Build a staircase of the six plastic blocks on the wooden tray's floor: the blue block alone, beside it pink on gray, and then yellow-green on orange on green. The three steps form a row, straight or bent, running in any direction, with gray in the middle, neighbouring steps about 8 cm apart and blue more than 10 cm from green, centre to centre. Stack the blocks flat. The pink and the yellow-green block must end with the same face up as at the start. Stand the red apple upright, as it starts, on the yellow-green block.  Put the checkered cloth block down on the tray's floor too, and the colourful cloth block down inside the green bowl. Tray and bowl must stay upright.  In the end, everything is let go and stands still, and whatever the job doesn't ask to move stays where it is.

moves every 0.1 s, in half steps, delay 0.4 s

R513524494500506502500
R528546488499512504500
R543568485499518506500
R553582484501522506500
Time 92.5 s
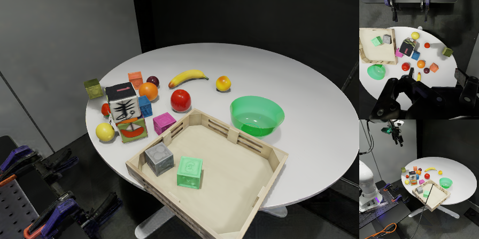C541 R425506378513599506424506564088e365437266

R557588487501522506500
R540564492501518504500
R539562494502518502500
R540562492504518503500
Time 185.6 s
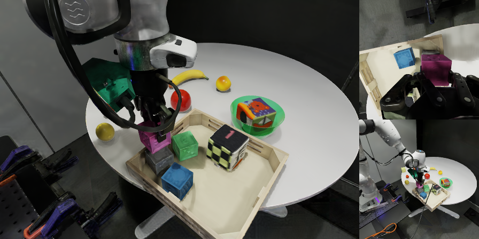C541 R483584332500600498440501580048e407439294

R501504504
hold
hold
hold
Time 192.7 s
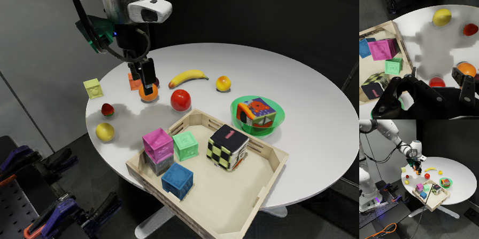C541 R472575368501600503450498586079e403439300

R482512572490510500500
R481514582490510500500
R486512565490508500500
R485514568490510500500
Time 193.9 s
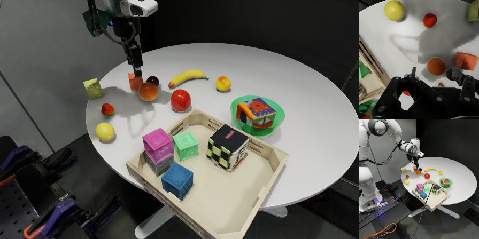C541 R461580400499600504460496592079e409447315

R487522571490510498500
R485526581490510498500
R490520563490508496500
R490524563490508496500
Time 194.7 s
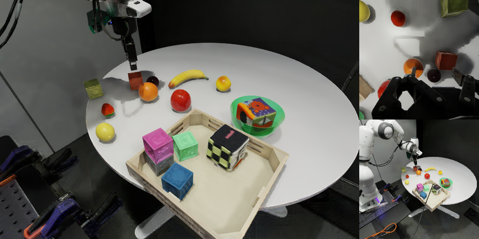C541 R454585421498600504467495594079e412456327

R503518531489506494500
R506516523491506494500
R507516517491506494500
R508516513491504494500
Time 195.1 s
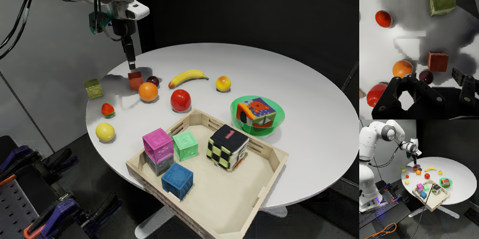C541 R451588429498600504469495595079e412461332

R508514511489504494500
R506514511489504494500
R506512511489504494500
R509508508491504494500
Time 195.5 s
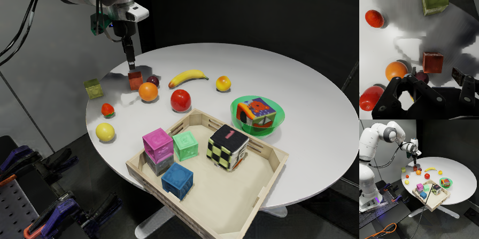C541 R450591433497600504471495596079e413464335

R510506502491504492500
R511502498491504492500
R511500496491502492500
R511500498491502492500
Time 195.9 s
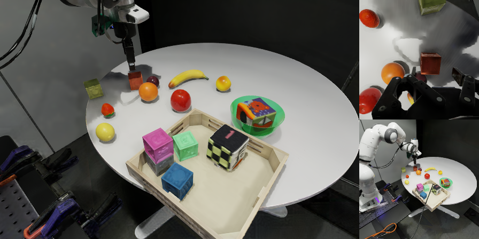C541 R449593435497600504471495596079e413466337

R511500498491502492500
R507500497491502494500
R504500499494502497500
hold
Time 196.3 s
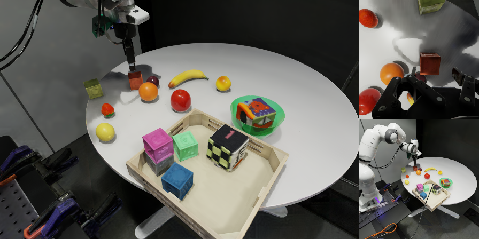C541 R449593435497600504472496596079e413467338

hold
hold
hold
hold
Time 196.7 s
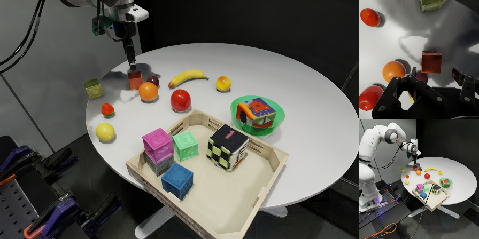C541 R450593435500600500473500596079e413467339

hold
R500520502
R501542504
R501558506
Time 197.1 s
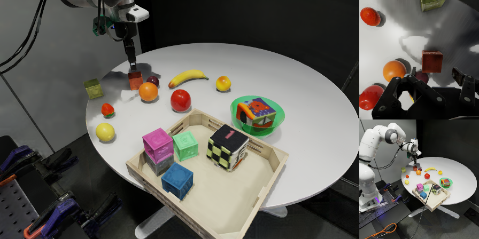C541 R451593435500600500473500596079e413468339

R503564509
R506558511
R506546513
R506536515
R506526515505500497500
R506522515505500497500
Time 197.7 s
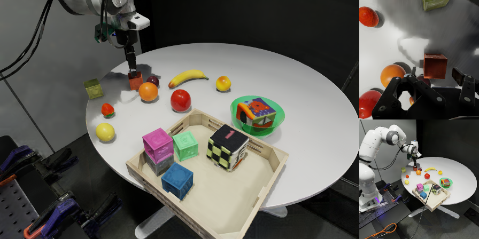C541 R450600434499600498473502596079e414471341

R504522515507500497500
R504522513507500497500
R504522513507500497500
R504518511507500497500
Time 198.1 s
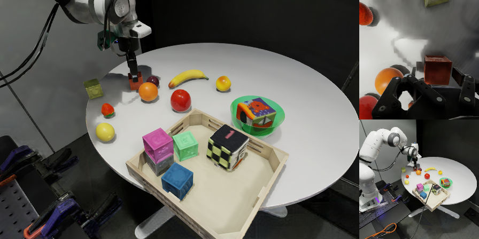C541 R450606434499600497473502596079e415475343

R504512513507500497500
R504506513505500497500
R504502513
R504502511
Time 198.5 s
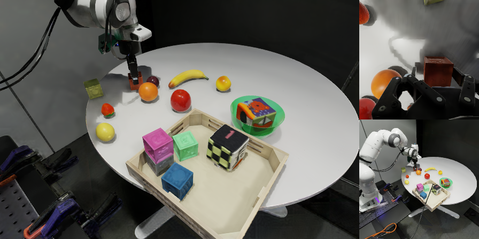C541 R450609434499600497473502596079e415476344

R505502509
R503502509
R503502505
hold
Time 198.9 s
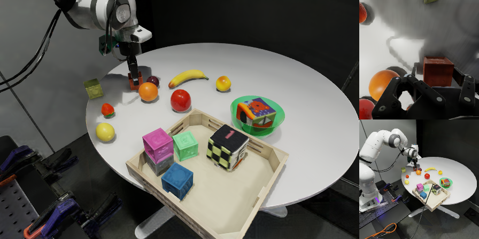C541 R450609434499600498473502596079e415477344

hold
hold
hold
hold
